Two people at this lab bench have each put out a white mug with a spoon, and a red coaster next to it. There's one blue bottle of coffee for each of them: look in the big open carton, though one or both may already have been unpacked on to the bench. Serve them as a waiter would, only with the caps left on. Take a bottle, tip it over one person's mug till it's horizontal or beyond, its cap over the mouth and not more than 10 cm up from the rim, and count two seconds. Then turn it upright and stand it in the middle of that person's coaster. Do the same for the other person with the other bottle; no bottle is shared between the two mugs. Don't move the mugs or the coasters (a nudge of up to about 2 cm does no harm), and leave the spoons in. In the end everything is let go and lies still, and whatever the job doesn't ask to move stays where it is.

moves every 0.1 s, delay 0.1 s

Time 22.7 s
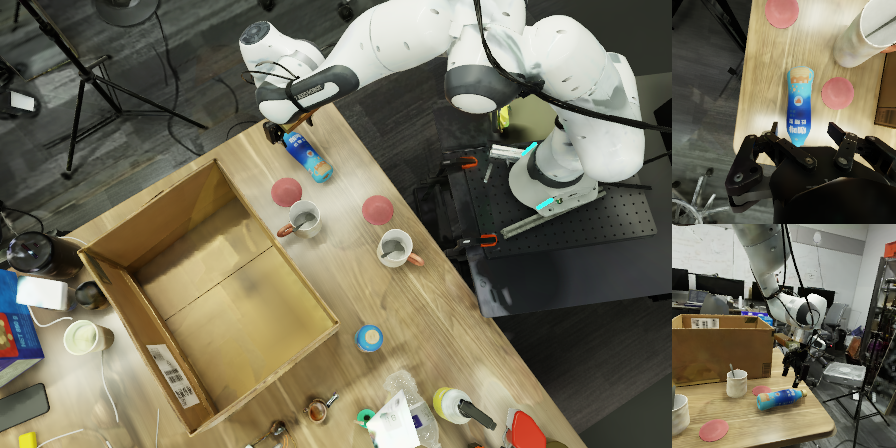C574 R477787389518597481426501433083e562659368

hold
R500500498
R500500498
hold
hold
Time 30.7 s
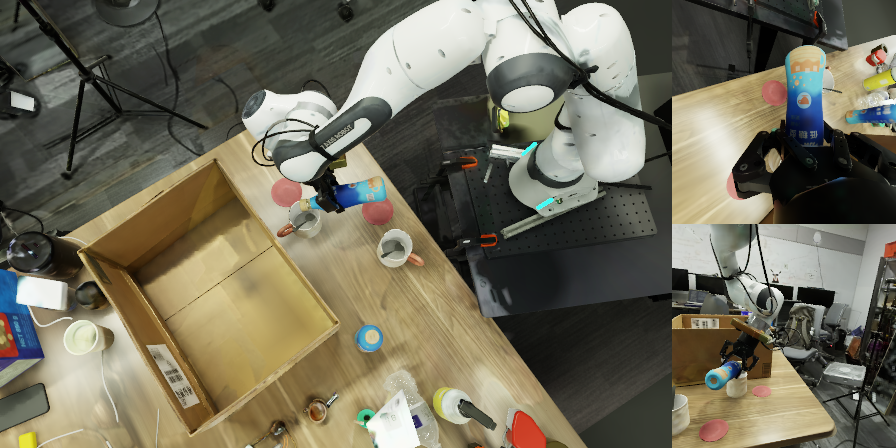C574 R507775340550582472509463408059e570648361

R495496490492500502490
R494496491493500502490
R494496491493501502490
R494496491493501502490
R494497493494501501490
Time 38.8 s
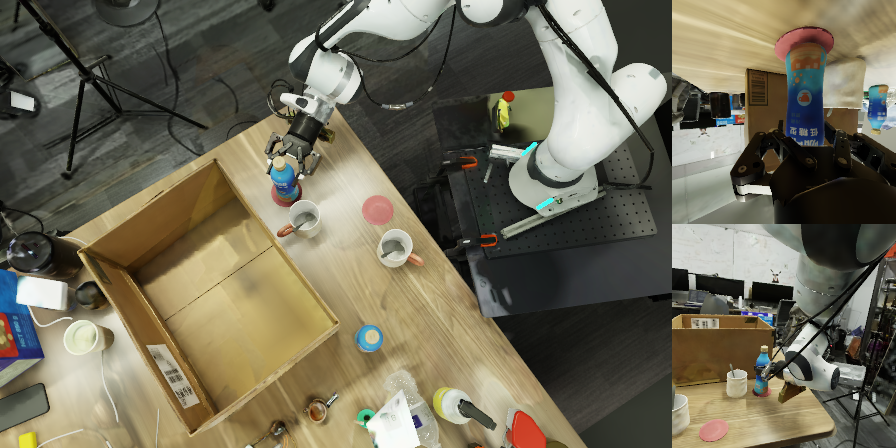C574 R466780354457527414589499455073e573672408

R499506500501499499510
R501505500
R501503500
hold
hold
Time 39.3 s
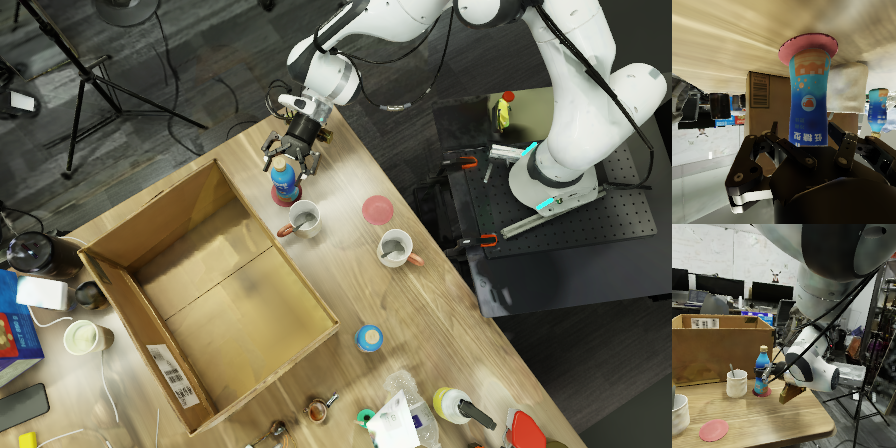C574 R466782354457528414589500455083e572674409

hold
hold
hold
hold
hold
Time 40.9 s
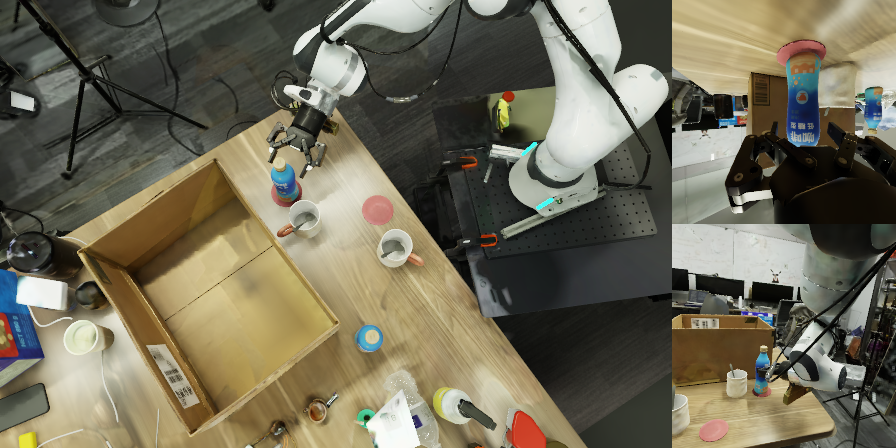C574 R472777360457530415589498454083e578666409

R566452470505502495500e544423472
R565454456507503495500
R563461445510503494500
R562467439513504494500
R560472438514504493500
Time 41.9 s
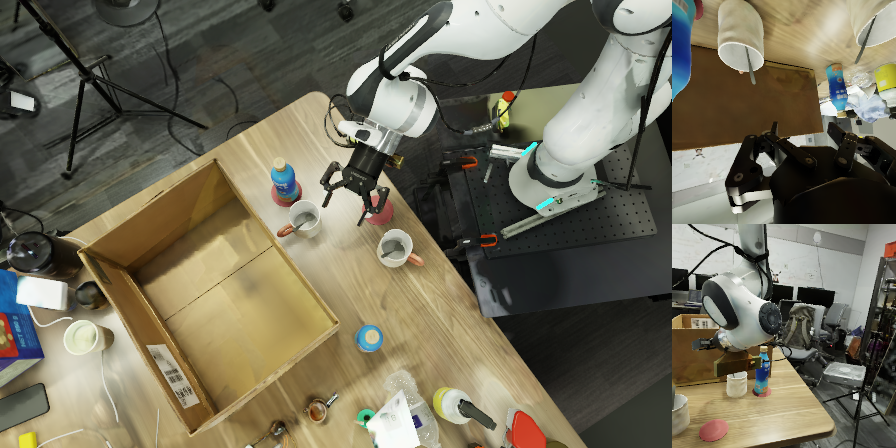C574 R508752316459549423586491449083e605627370

R546488445518507495500
R544491443518507496500e586498404
R540497441517507498500e570504431
R536502438515507499500
R528506443511506500500
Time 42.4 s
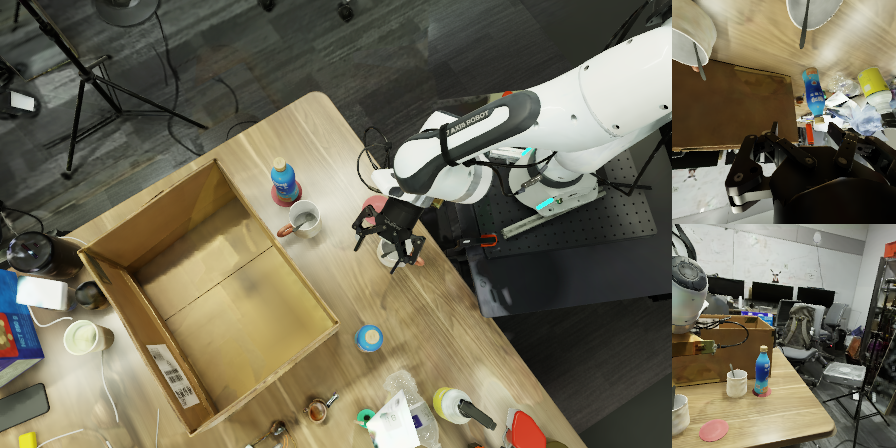C574 R526751291461567437583496444083e624623340

R521509449508505499500
R510506459503504500500
R502504466500504500500
R496501475498504500500
R494499482498503501500
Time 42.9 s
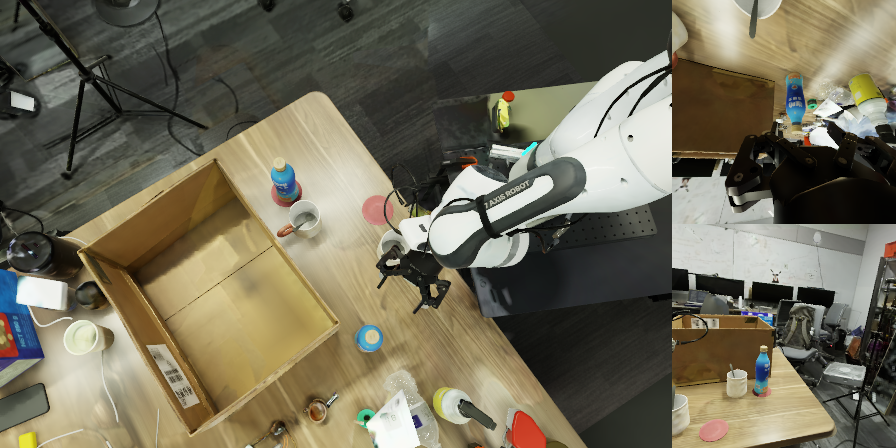C574 R535756275461573445581500442083e630625332

R493497488498503501500
R492496492498503502500
R492495494498503502500
R492495495498503502500
R492495495499502502500
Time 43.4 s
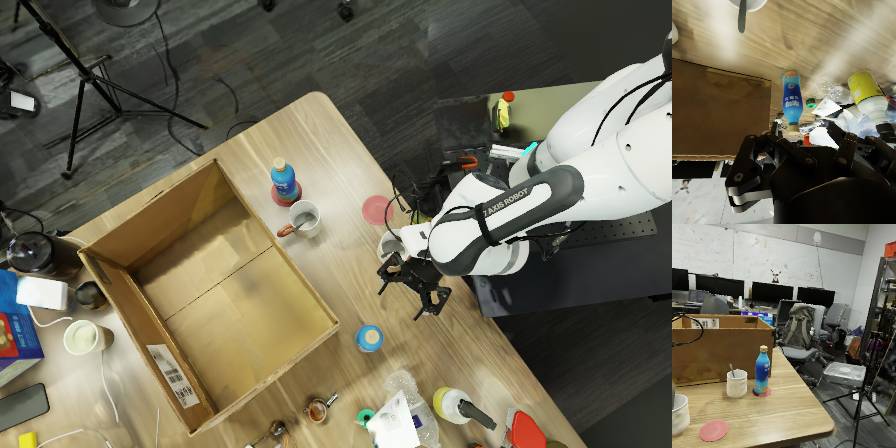C574 R535756273461573445581499441083e629625330

R492495495499502502500
R493495496
R495497497
R497499499e504502496
hold
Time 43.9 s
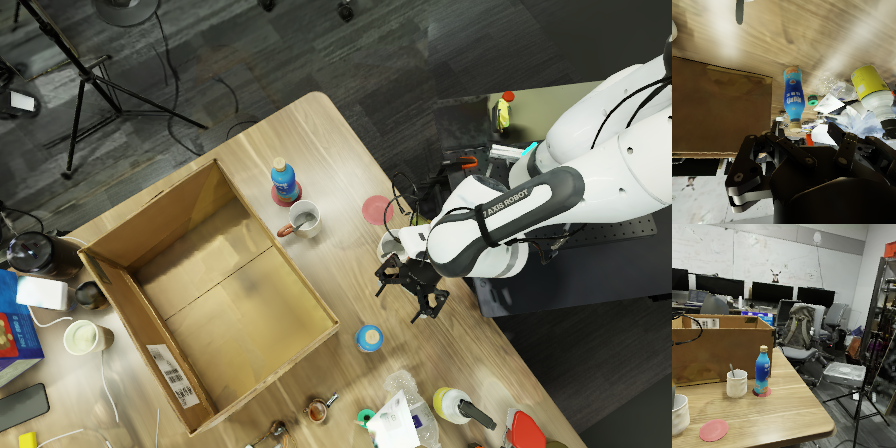C574 R533755272459572445580499440083e629626329

hold
hold
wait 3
R500502498
R499505496
R494516489
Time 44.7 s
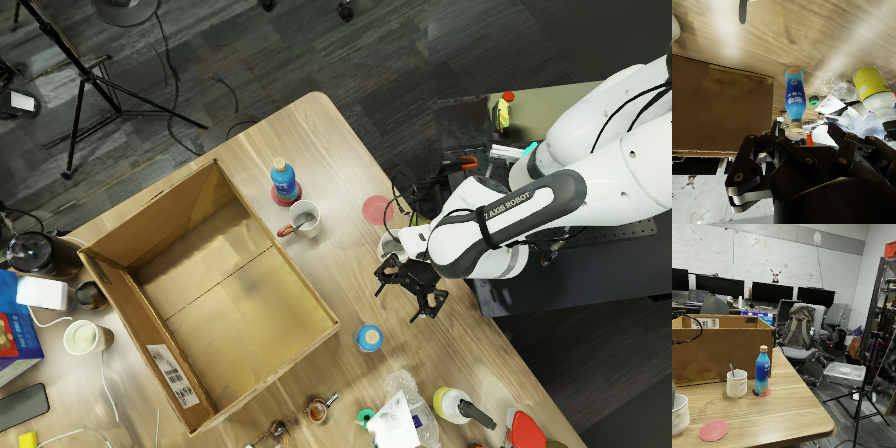C574 R533756272458573445580501440083e629627326

R488526483498499500500
R481541476
R475553472
R474556472e511567413
R475555473503502500500e510568422
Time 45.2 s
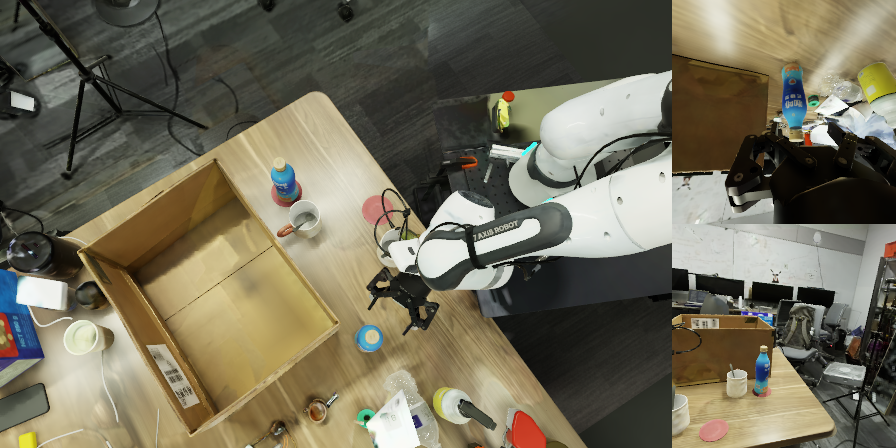C574 R528767264459570442581498441083e629636311

R479545477503501500500
R482534479
R484521482
R485511484
R488503486
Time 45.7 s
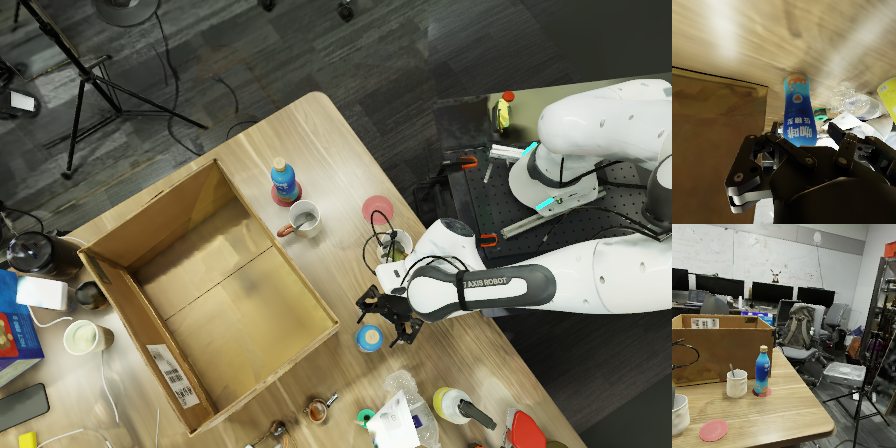C574 R524782259459573445581501441083e630652294

R490499487497501500500
R493496489497501500500
R495495489497501499500
R496494490497500499500
R497493490497500499500
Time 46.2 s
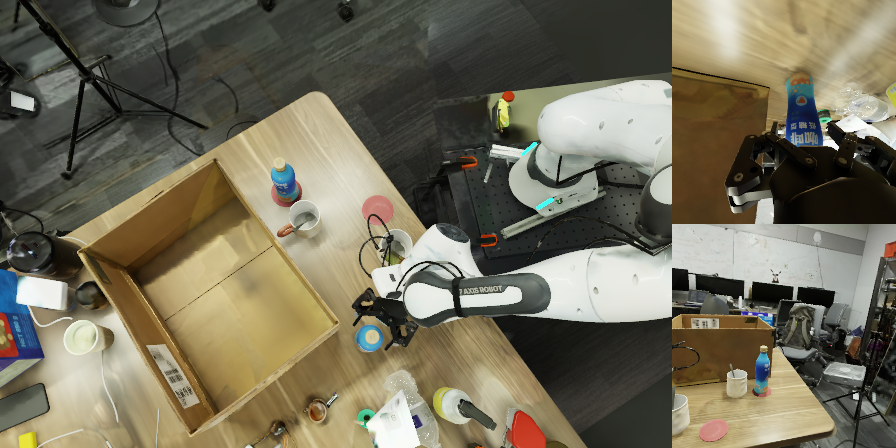C574 R522784258458573446580502440083e630655292

R497493491497500499460
R497493491497500499460
R498494492498500499460
R498495495498500500460
R499496498499500500460
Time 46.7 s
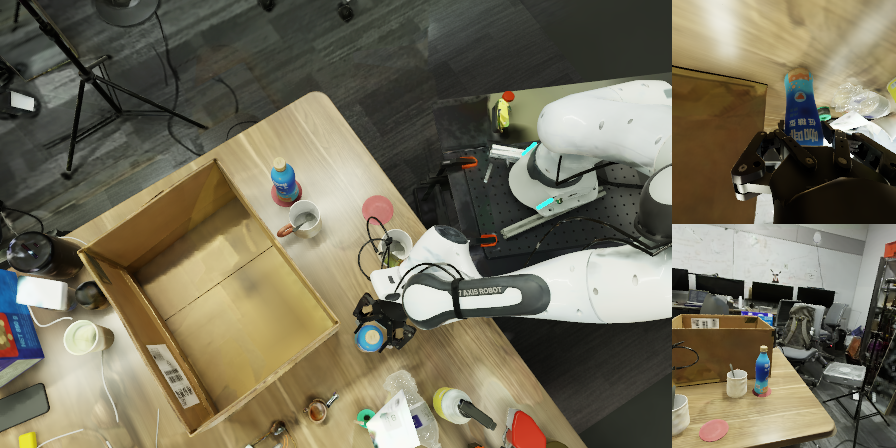C574 R522783256458572444580500440060e629655292

R500497500500500500460
R499497500500500500460
R499497500500500500460
R499497500
R500497501
R500498500
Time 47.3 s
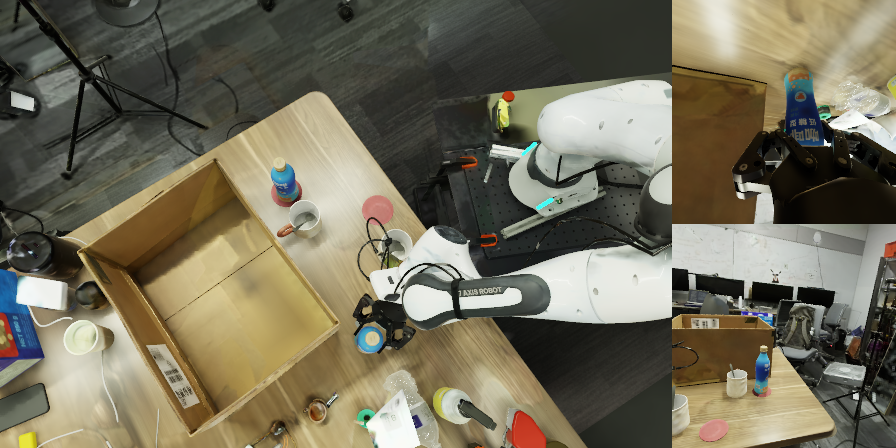C574 R521782256458572444580499440060e629655292

hold
R502495500
R502490500500498500490
R503479500500495500490
R504469500499492500490e505478517
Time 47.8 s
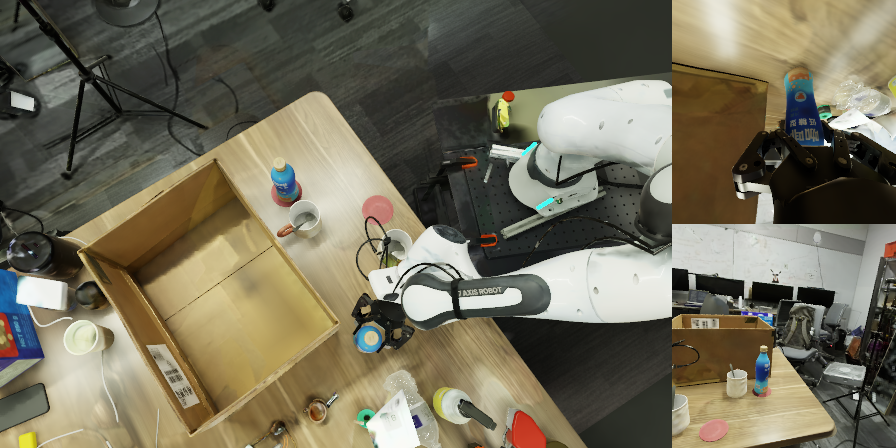C574 R520781256459572444581501441060e630654293

R507462502499490499490e504471523
R510460506498489499490
R513469507498491498490
R514478507498493498490
R514488505498495498490
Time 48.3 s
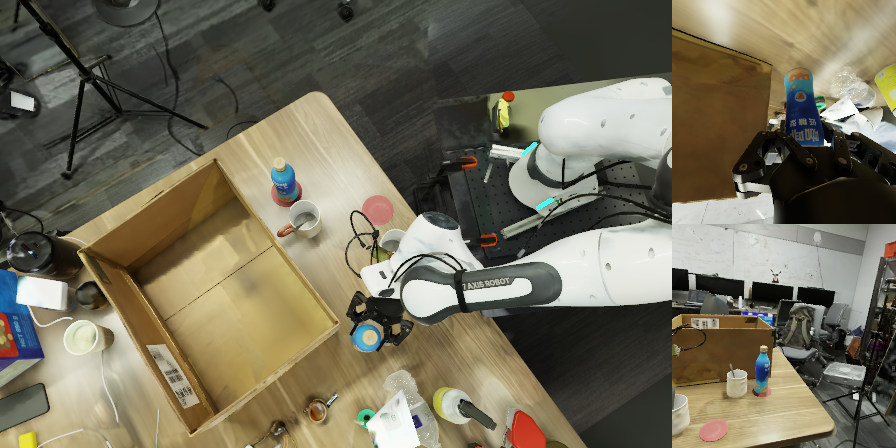C574 R519768257465572440587501451060e630648298

R512495503498497499490
R511499502
R509500502
R508500502
R507499502
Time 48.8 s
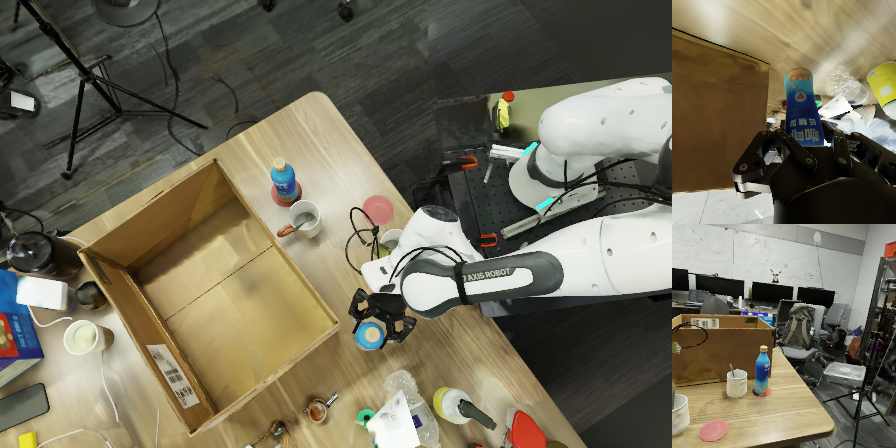C574 R521767257467572439588499452060e630645300

R506499502
R504498501
R502498500
R500498500
hold
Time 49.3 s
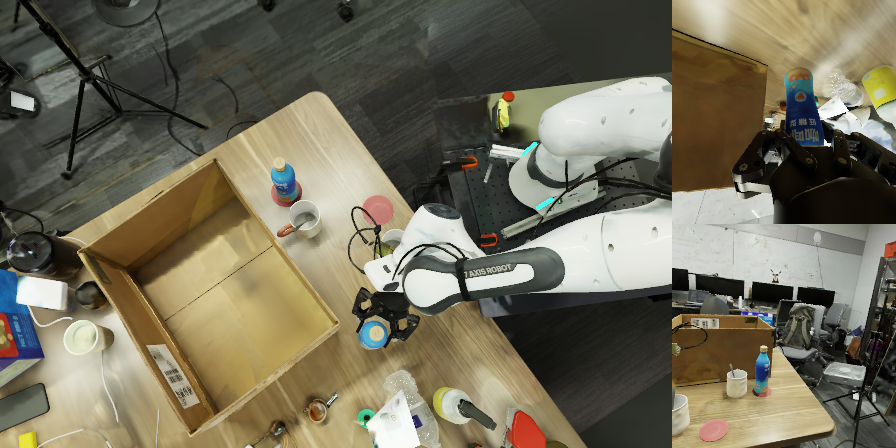C574 R523767258468572438589499454060e630644301

hold
hold
hold
hold
hold
hold
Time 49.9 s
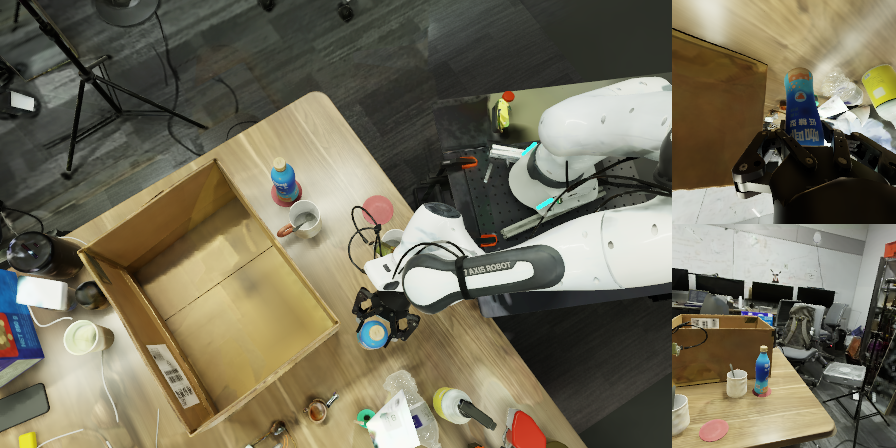C574 R523766258468571438588499453060e630643302

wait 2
R501501501502500499490
R503500503504500498490
R508499508509499496490
R513497513513498494490
R517494519517498492490
R520490522519498491490
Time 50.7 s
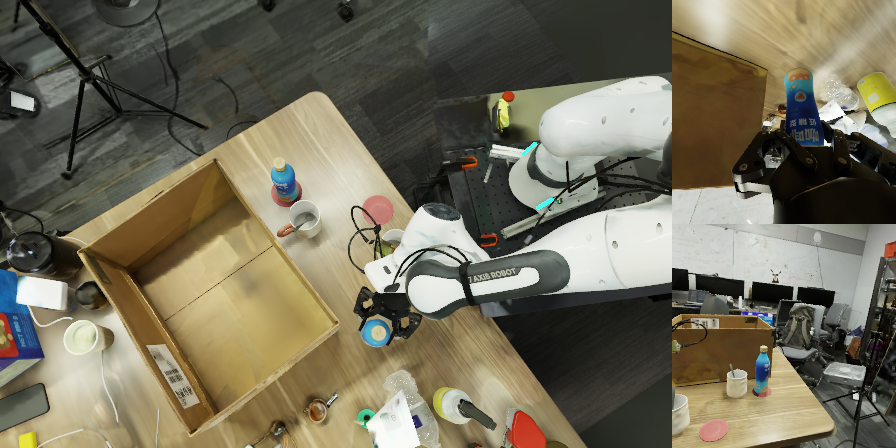C574 R525767260473578444590500456060e632642303

R520488525521498491490
R520487527521498491490e513482522
R519487530522497492490
R518488533524497492490
R519488538526496492490
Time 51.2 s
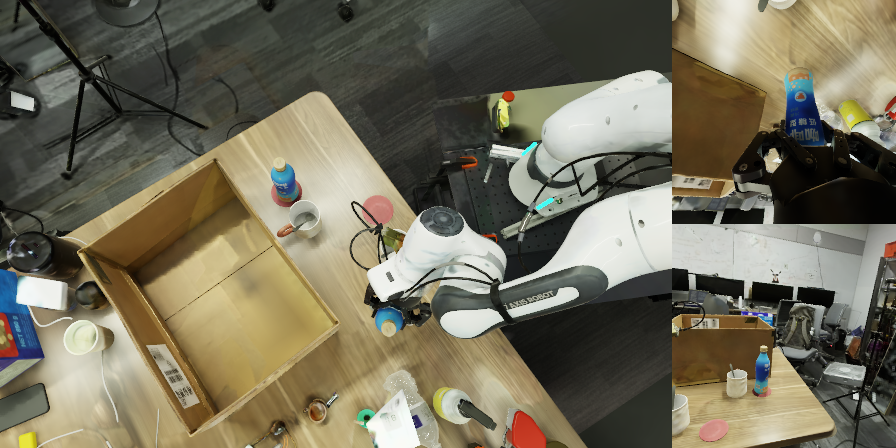C574 R533763270486593466593501463060e637638309

R519489542529496491490
R515489549532496492490
R511490555535495494490
R506493560538494496490
R503494562539494497490
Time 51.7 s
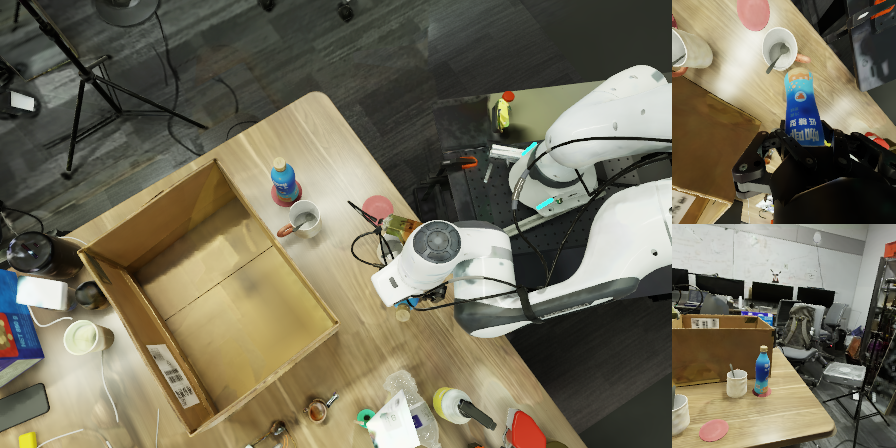C574 R543761286502600499596498473060e644639308

R499496565541493498490
R495498568541493499490
R491501570541493500490
R488505572542493501490
R486508573541492501490
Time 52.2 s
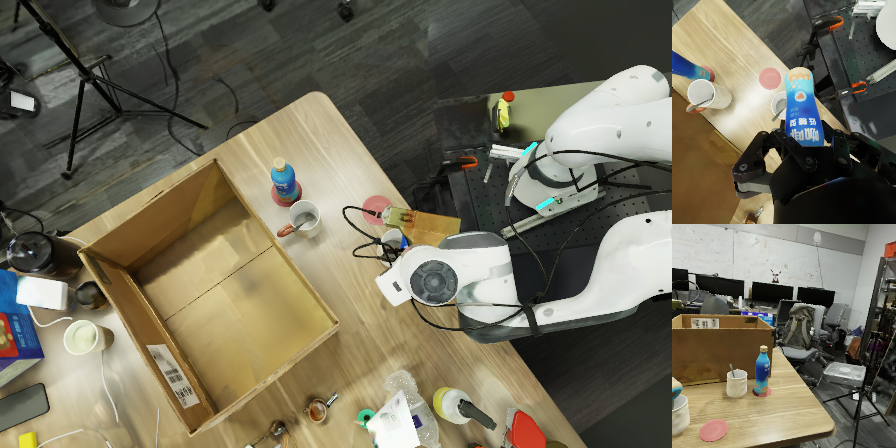C574 R546762310506591541599500484060e649650299

R484509573541492502490e498556461
R482509567537492502490e497554465
R483508561533493503490
R482506548527494504490
R482505537522495504490
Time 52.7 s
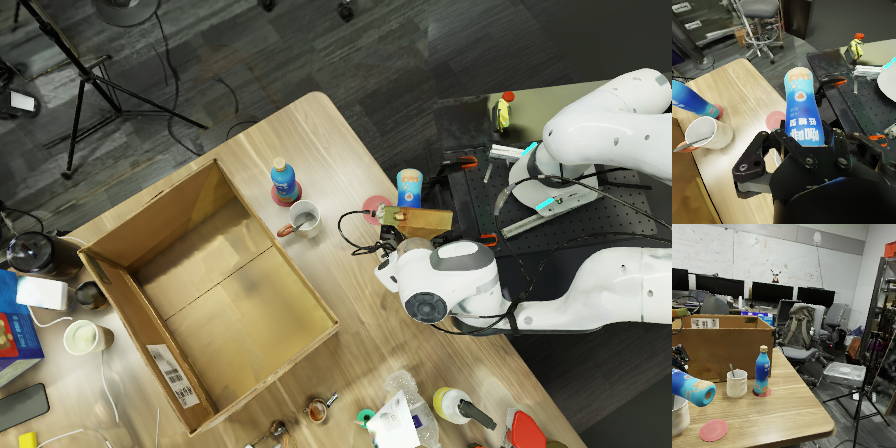C574 R546767332504569572600501493060e649665289

R482503525517495505490
R482502517513495505490
R483500510509496505490
R484498506507496504490
R485498503505497504490
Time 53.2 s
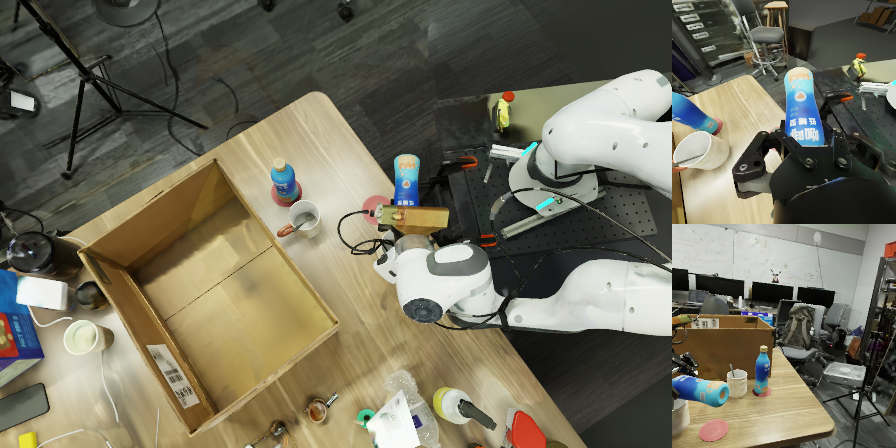C574 R545768339502560580600503495060e650673285

R485498502505497504490
R486499502504497504490
R486499502504497504490
R489500501504498503490
R492500500503499502490
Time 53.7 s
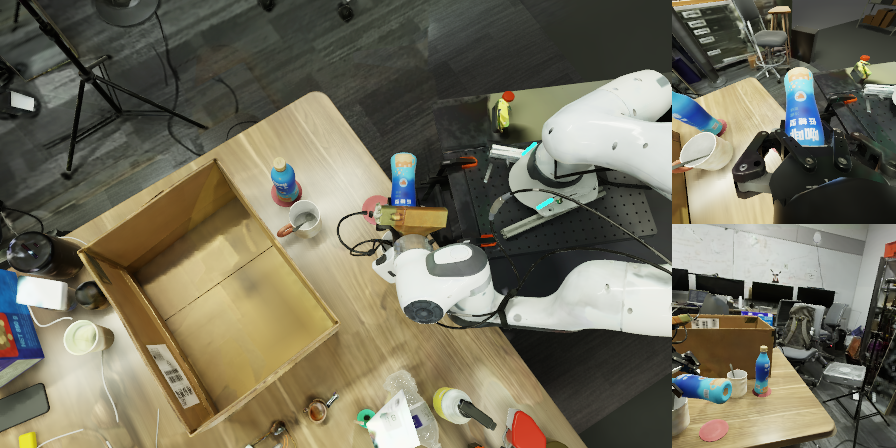C574 R542768340499558581600505498060e649673285

R495500499
R497500499
hold
hold
hold
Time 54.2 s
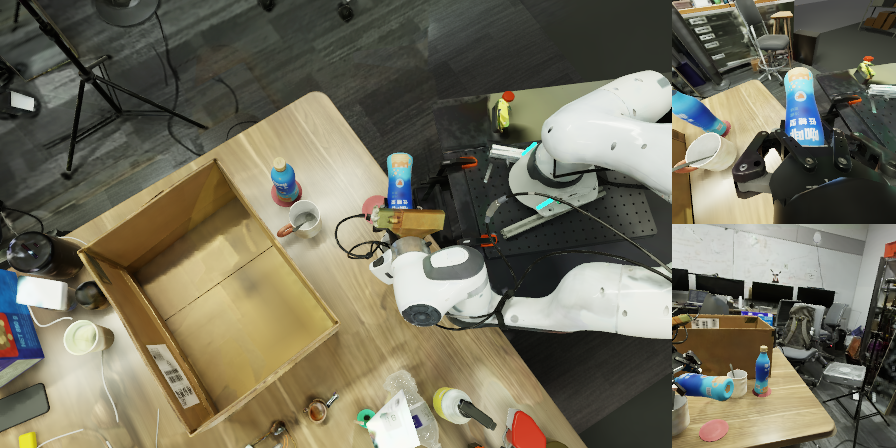C574 R541768339498557582600506498060e648673284

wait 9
R501499500497500500490
R501499500495500500490
R501498500488499500490
R501498501481499500490
R503497501471498499490
R506498500464498497490
R508499500459497496490
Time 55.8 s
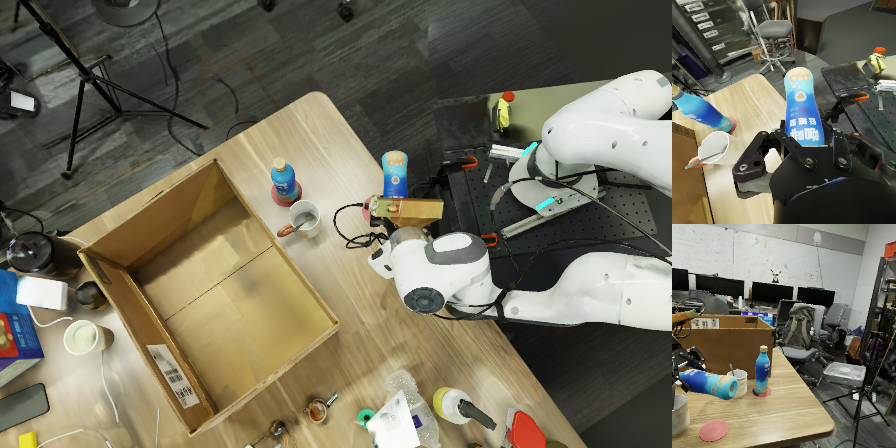C574 R537766340494569572600509500060e647665289

R510502499457497495490
R511506498456497495490
R511509496456497495490
R509512494456497495490
R507514492456496495490
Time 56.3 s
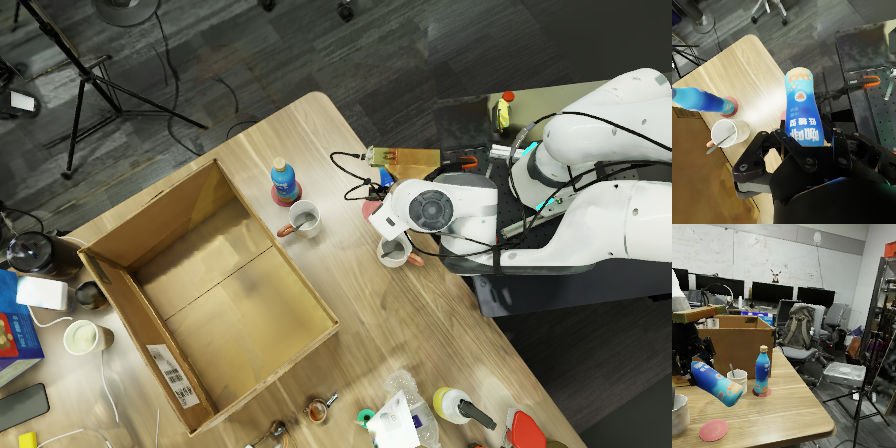C574 R537763344494594533600506500060e639641307

R504515490457496496490
R502516490458497496490
R500516489458497496490
R497516490459497497490
R493516490459497498490
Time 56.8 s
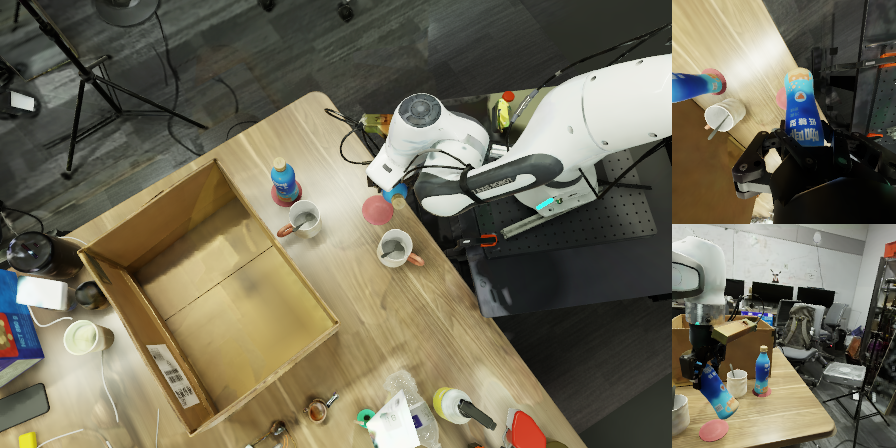C574 R537767345500599487600501501060e623625337

R489515490459498498490
R486514490460499498490
R485512489461499498490
R485510489465499499490
R487508490470499499490
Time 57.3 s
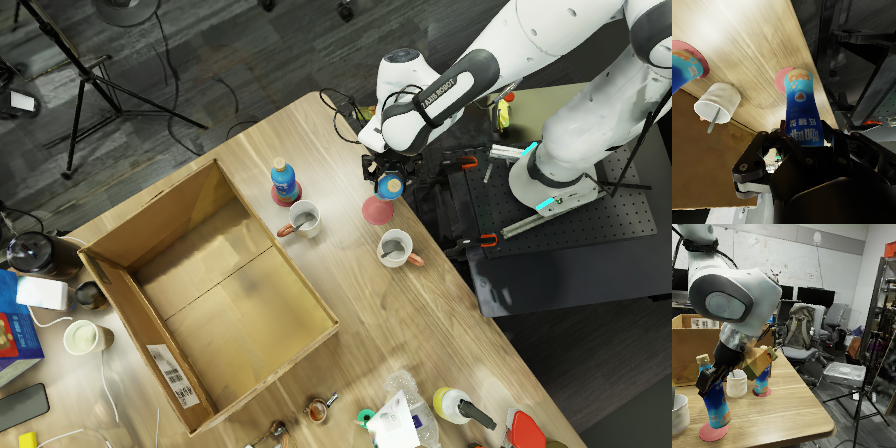C574 R535772346502586448600498502060e607625368

R490506490477498499490e475524558
R493503490482498500490e482519540
R496500490488497500490
R499498490493497500490
R501497491496496500490
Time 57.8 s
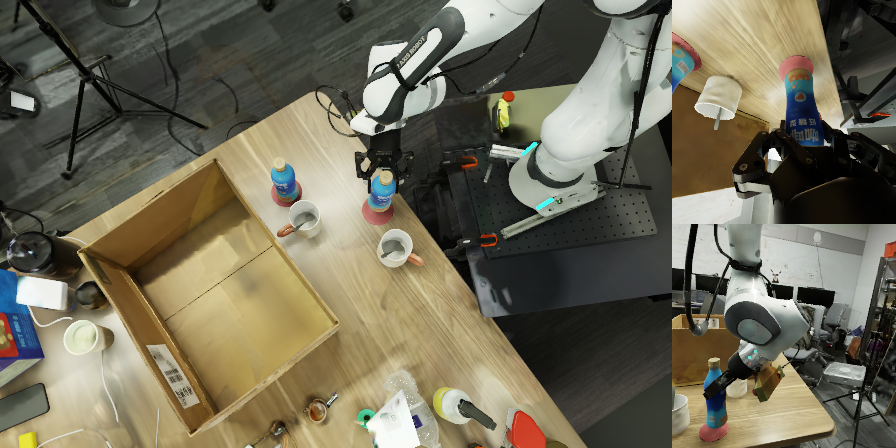C574 R531775345502574433600498500060e600631385

R502496492497496500490
R503497494497496500490
R503498496498497500490
R502499499
hold
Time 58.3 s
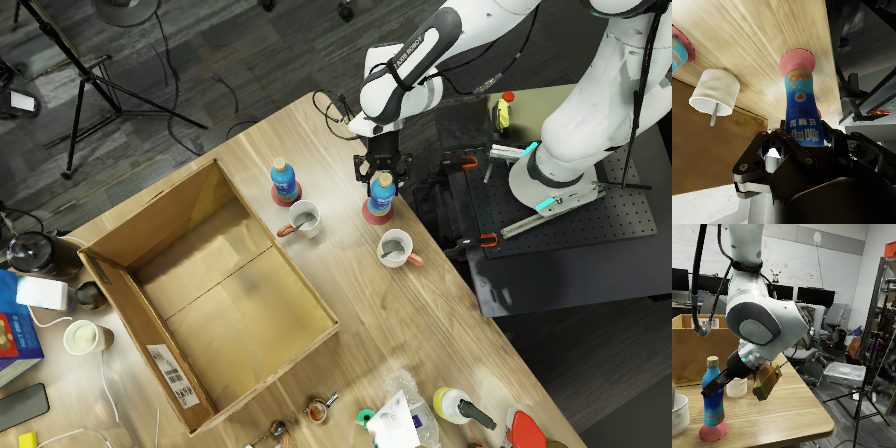C574 R532774343504572431600498503060e600631386

hold
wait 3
R500505500
R500510500
R500515500
R499518500
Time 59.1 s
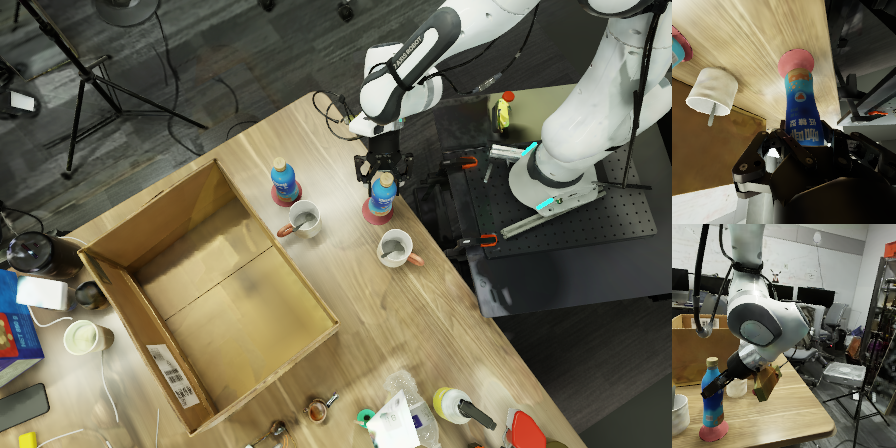C574 R533775343505572431600497505060e599632387

R497519500
R495518500
R495515500
R495513500
R495510500
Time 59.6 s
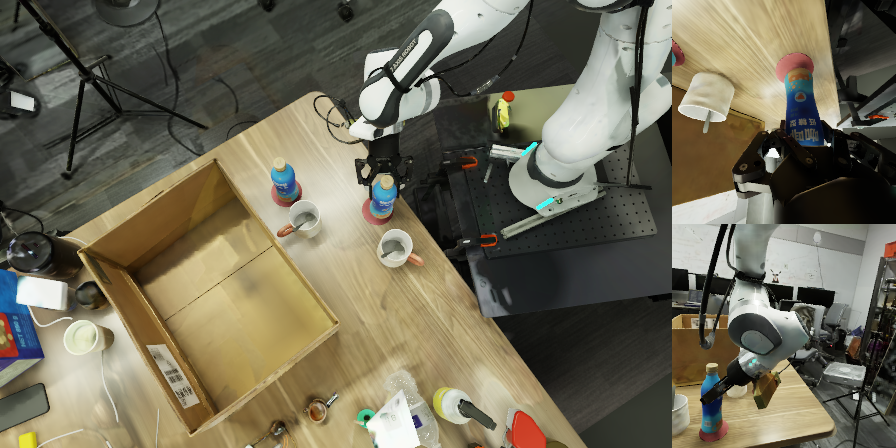C574 R533779343506571430600497505060e596635390

R496508501
R496506501
R496506501
R496506501502501502524
R497506501502501502524
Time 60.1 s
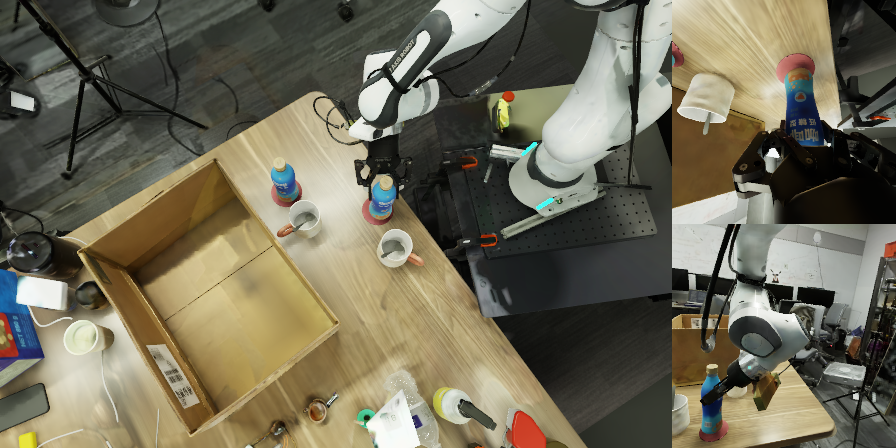C574 R532780343505571430600497505060e596636391

R498505501501501501524
R499503500501501501518
R500502500500501500510
hold
hold
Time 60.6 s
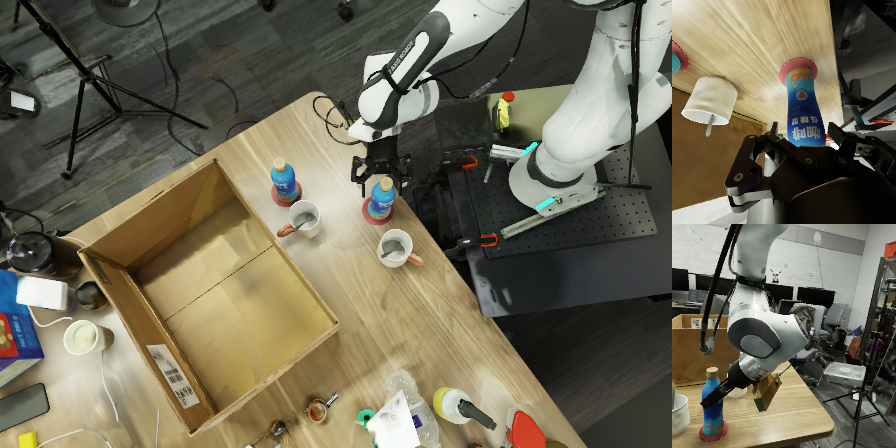C574 R532781343504572431600498504083e595636392

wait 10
R501496500
R501492500
R501485500
R501478501
R502464503
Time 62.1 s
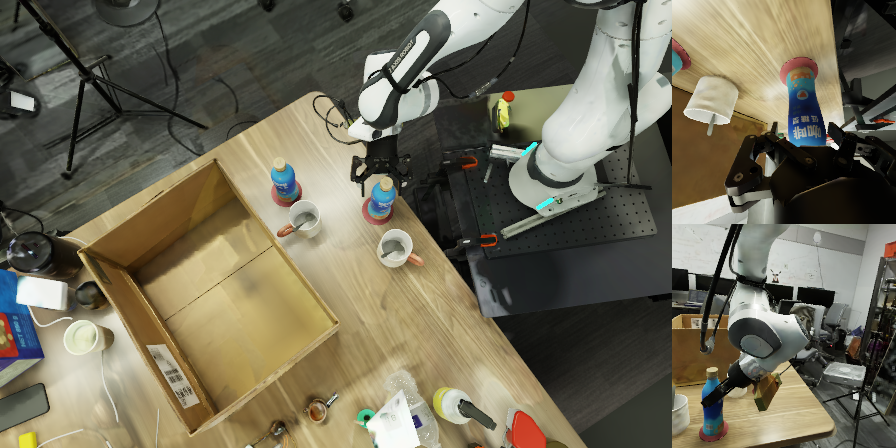C574 R531780343503572430600499503083e597635390

R504453505
R505440508
R506433509
R506436509504500499500
R505441508504500499500
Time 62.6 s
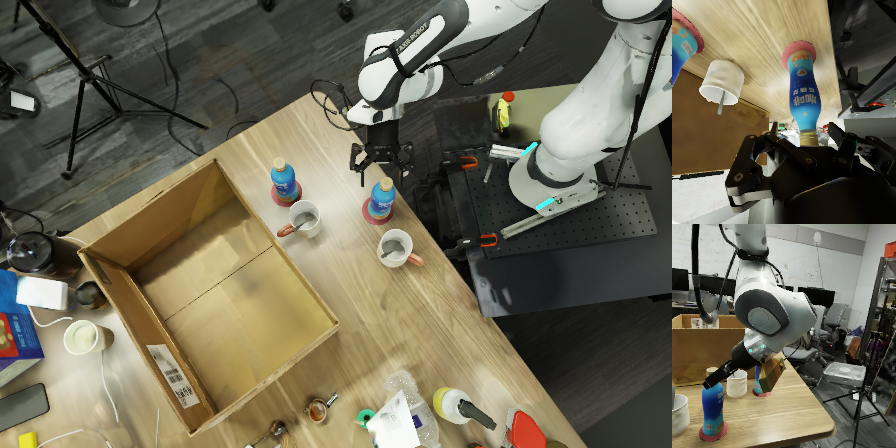C574 R530762345503570429600499503083e605627378

R505455506504500499500
R504466503
R503477501
R502485499
R502490499
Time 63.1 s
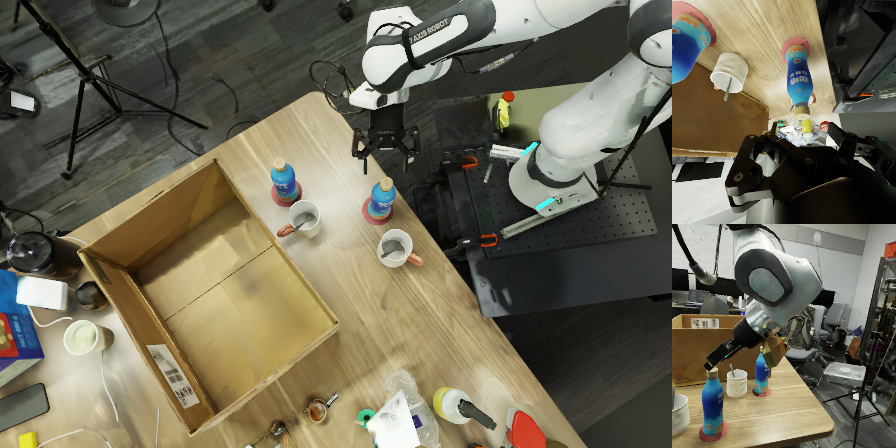C574 R531752347503573432600499504083e612622363

R502492498
R502492498
R501492498
R501493499
R500494500
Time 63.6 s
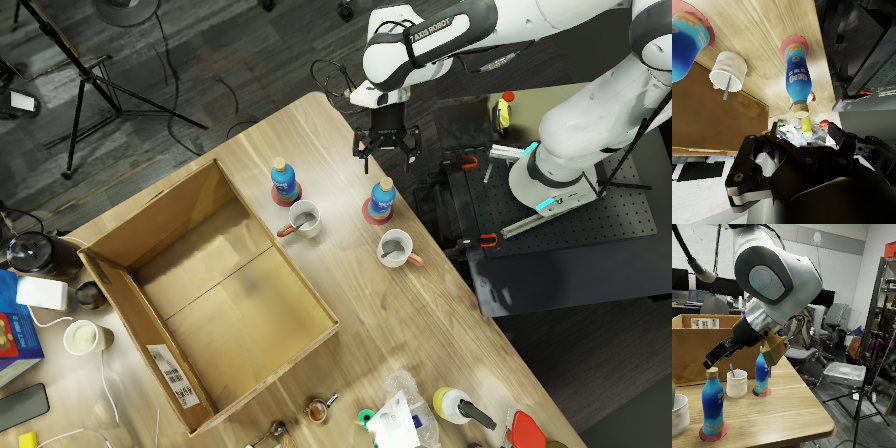C574 R532751347504572431600498503083e612622361

R499496500
R499498500
hold
hold
hold
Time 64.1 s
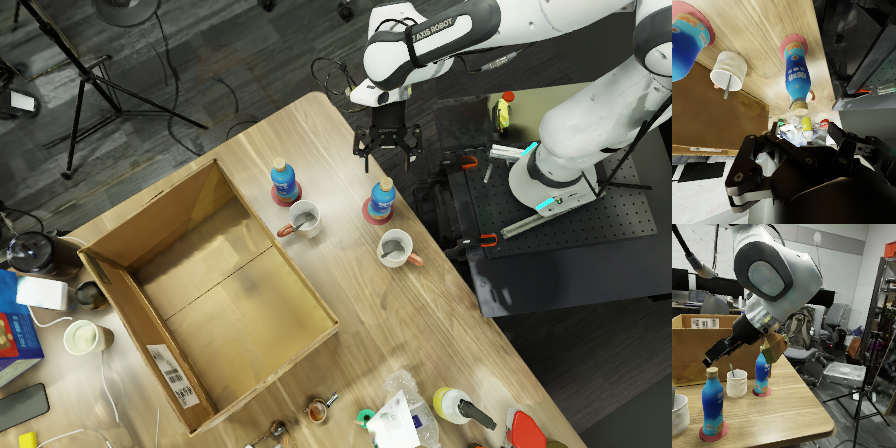C574 R532750347504573431600498503083e613622360

hold
hold
hold
hold
hold
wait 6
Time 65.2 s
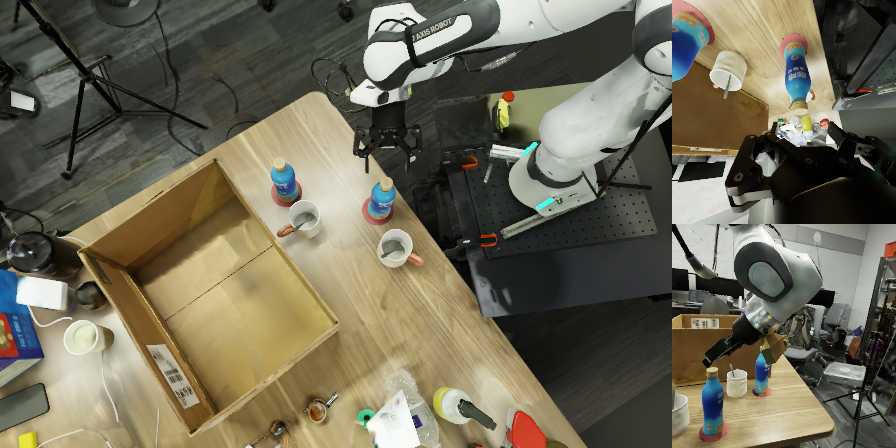C574 R532750347504572431600498503083e613622360

done
